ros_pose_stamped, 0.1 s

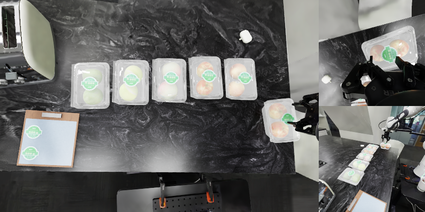R 479 -405 110, 9 -6 -99, -94 33 -10, 68. Camera 461 173 700, 12 -11 -99, -6 -99 11
pose: {position: {x: 0.4789, y: -0.4047, z: 0.1100}, orientation: {x: -0.576, y: 0.816, z: -0.049, w: 0.021}}
gripper: {position: 0.0680}

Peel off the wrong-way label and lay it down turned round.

pose: {position: {x: 0.4770, y: -0.4041, z: 0.1081}, orientation: {x: -0.643, y: 0.765, z: -0.034, w: 0.021}}
gripper: {position: 0.0685}
